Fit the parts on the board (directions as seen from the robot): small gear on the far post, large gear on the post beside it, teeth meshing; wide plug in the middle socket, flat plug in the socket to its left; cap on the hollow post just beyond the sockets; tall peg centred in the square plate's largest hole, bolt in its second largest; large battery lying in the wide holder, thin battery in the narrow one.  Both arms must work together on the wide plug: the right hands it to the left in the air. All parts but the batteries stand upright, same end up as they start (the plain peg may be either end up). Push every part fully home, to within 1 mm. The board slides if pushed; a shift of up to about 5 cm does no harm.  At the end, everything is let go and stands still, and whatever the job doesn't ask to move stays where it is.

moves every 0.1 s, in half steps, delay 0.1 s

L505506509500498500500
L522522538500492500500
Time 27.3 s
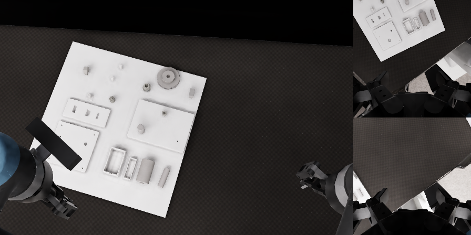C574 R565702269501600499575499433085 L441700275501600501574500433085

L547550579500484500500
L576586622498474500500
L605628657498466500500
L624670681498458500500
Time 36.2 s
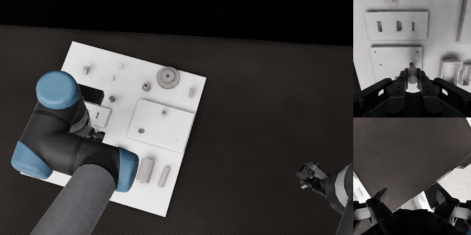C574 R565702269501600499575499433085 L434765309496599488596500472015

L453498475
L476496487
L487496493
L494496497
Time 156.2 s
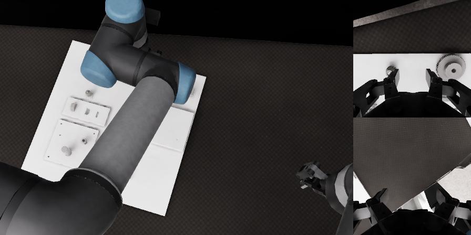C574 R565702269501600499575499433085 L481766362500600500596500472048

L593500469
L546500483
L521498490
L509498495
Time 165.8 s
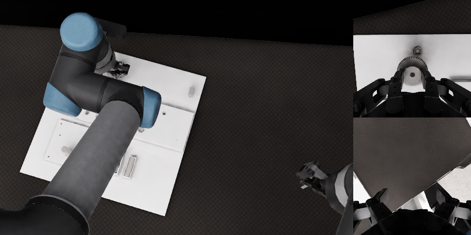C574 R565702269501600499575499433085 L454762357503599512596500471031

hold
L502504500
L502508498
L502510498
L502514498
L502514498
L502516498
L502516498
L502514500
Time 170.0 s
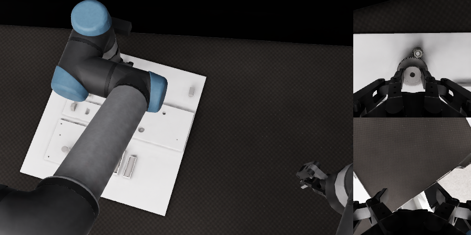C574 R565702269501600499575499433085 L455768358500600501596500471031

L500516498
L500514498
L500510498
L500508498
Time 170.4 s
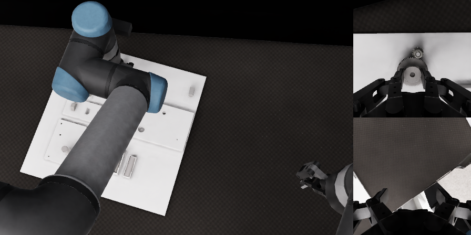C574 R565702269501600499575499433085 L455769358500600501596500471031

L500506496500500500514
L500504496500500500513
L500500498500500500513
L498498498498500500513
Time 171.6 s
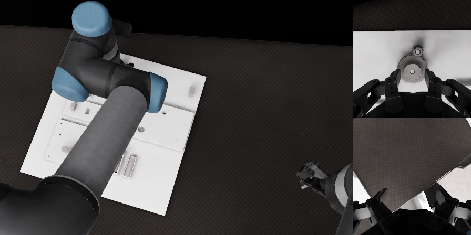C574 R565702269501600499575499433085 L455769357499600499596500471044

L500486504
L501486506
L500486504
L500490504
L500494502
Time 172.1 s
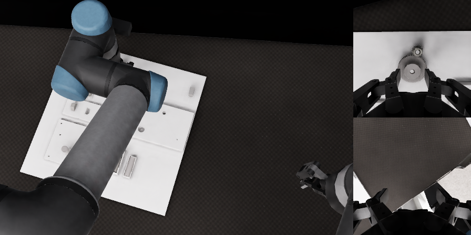C574 R565702269501600499575499433085 L455767358500600500596500471044

hold
hold
hold
hold
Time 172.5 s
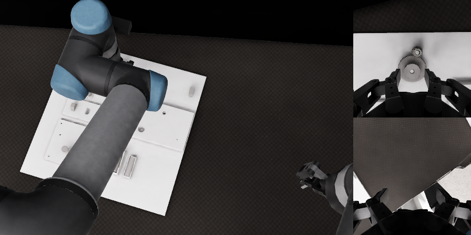C574 R565702269501600499575499433085 L455766358500600500596500471044

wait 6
L498502498
L496500498500494500500
L494498497500484500500
L492494497500474500500
L487488495500462500500
L485482496500452500500
L483478494500442500500
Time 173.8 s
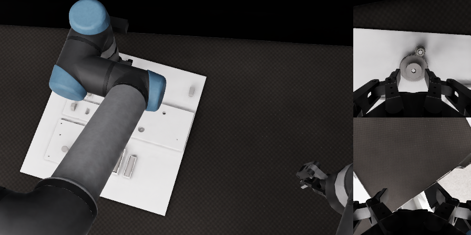C574 R565702269501600499575499433085 L454766358500600500598500482044

L479474492500434500500
L477472491500426500500
L475468489502418500500
L472468487502414498500
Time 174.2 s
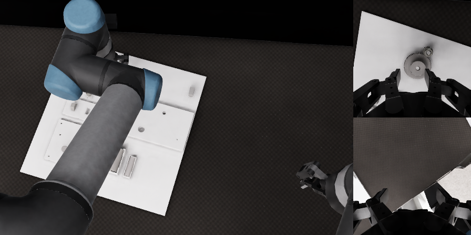C574 R565702269501600499575499433085 L452764357500600500599500510044

L472466487502410498500
L470464487500406498500
L470464487500404500500
L470464485500404500500
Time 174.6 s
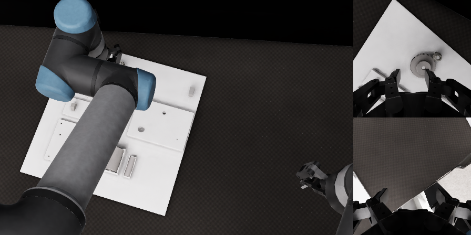C574 R565702269501600499575499433085 L448760356500600500589500547044

L472466485500406500500
L472466485500408500500
L472468485500412500500
L474468487500416500500
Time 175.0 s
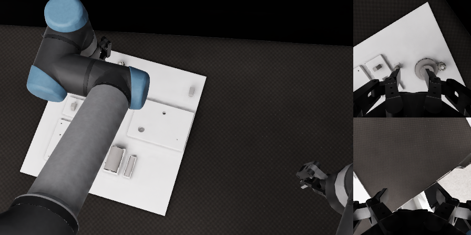C574 R565702269501600499575499433085 L445756354500600500564500577044

L476470487500420500500
L479474488500428500500
L481476488500436500500
L483480490500446500500
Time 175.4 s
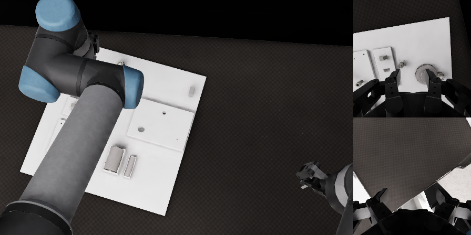C574 R565702269501600499575499433085 L442753353500600500533500594044

L487482491500456500500
L489486493500468500500
L493490495500480500500
L496492496500488500500
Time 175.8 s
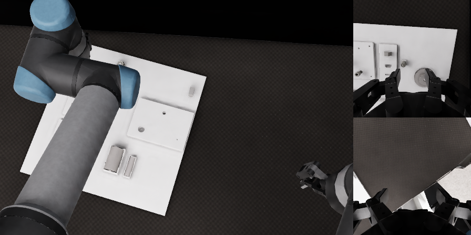C574 R565702269501600499575499433085 L441752352500600500519500598044

L498494498
L500494498
L500496498
L500496498
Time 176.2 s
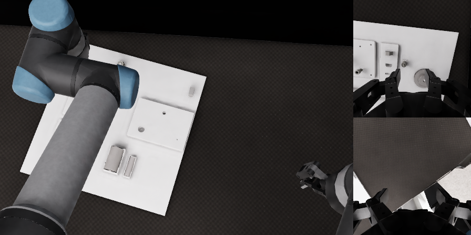C574 R565702269501600499575499433085 L441751352500600500517500599044

hold
hold
hold
hold
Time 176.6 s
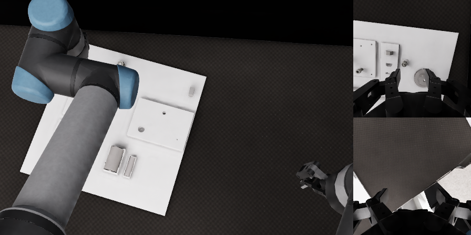C574 R565702269501600499575499433085 L440751352500600500517500599044

hold
R501502508
R501508528502496498500
R499516561504492496500
R495528599507486493500
R486544641511480491500
R470562677515474488500
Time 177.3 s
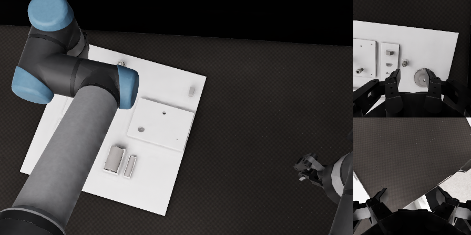C574 R565705276503600500577498436085 L440751352500600500517500599044

R449582705517468488500
R421604726520464486500
R432586679517472490500
R406604682519472490500
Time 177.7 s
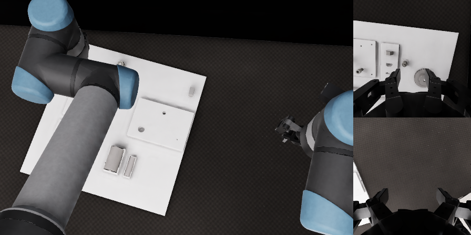C574 R559715301507599508585498447085 L440751352500600500517500599044

R382622681519470490500
R350646686521466490500
R374620645517474492500
R353634636519472494500
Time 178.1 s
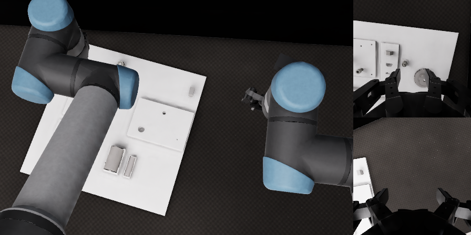C574 R546729322510598516591498458085 L440751352500600500517500599044

R339644621519472494500
R324656611522472495500
R358624581516478496500
R359624567516478496500
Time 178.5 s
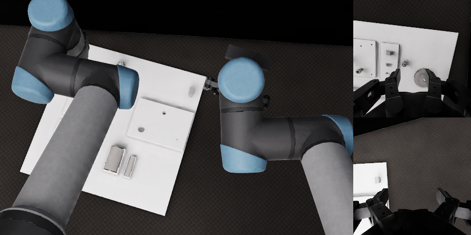C574 R527746336510596525595499468085 L440751352500600500517500599044

R369614549514480498500
R380604538514482498500
R402584527510486499500
R434558518508490499500
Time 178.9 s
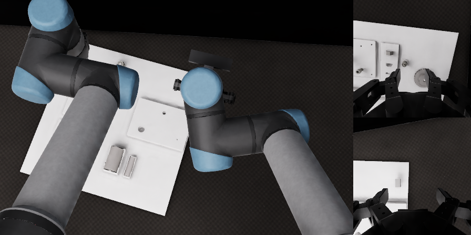C574 R512759341508595531597500476085 L440751352500600500517500599044

R459534511504494500500
R479518506
R488508503
R494504503
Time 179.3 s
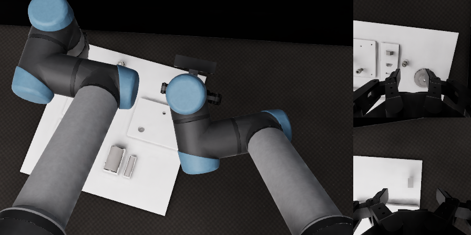C574 R508763342507594533598500478085 L440751352500600500517500599044

R496502502
hold
hold
hold
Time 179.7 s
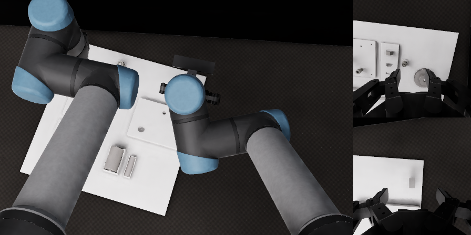C574 R507764343507594533598500478085 L440751352500600500517500599044

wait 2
R500506500512502497460
R500512500524502495460
R500512498524502495460
R502516496529500493490
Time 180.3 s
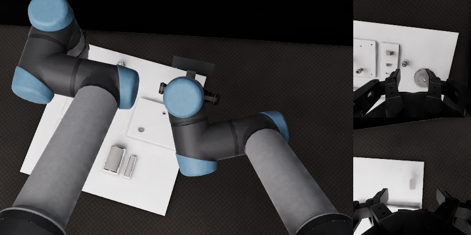C574 R507764343509592538598500478077 L440751352500600500517500599044

R501516494531500492460
R501516494529500493465
R501518494529500493481
R501518494529500493482
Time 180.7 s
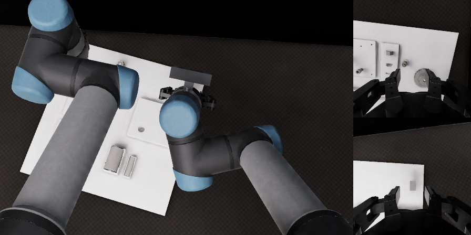C574 R507765343511586550597500478041 L440751352500600500517500599044

R501518494527500493486
R501514494523500493495
R501514494521500494500
R501514492520500496500
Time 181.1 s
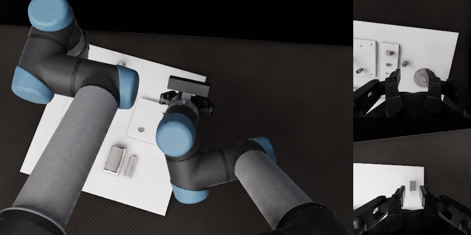C574 R507767343514579559597500477027 L440751352500600500517500599044

R501514492520500496500
R501512494520500496500
R501512494518500496500
R501510494514500496500
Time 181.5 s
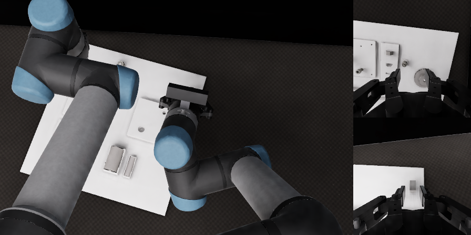C574 R507768343515574566597501477027 L440751352500600500517500599044

R501510494508500497500
R502510496
R502512496
R502512498
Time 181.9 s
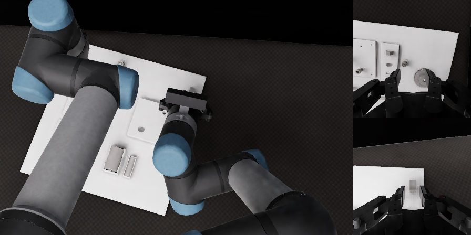C574 R507769343516571569597501477027 L440751352500600500517500599044

R502510498
R500510498
R500508500
R500508500
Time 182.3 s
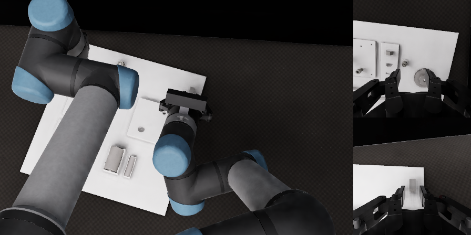C574 R507770343516571569597500477027 L440751352500600500517500599044

R500508502
R502506502
R502506500
hold
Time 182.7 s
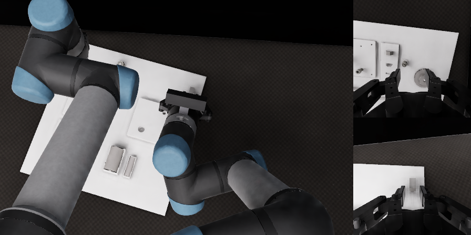C574 R507771343516571568597500477027 L440751352500600500517500599044

hold
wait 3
R502500500500500500473
R502500500500500500473
R500500500500500500473
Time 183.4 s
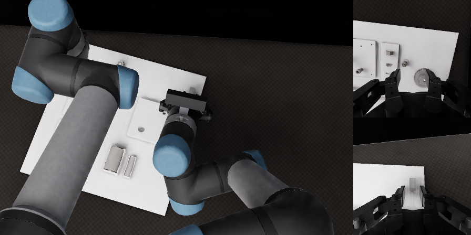C574 R507771343516571569597500477027 L440751352500600500517500599044

hold
R500502500500500500481
R500502498500500500489
R500502498500500500489
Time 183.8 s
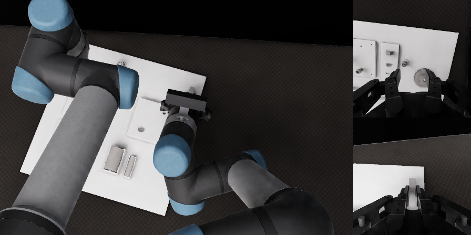C574 R507771343516571569597500477012 L440751352500600500517500599044

R500500498500500500489
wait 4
R500490500
R500480500
R500468500
R500458500
R500452502
R498448502
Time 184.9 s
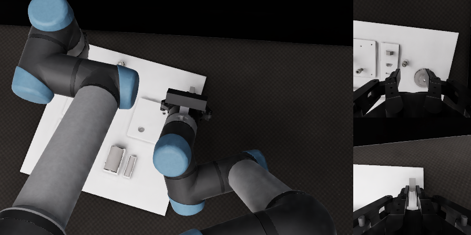C574 R507768343516571568597500477012 L440751352500600500517500599044

R498448502
R498446502
R500446502
R500446502
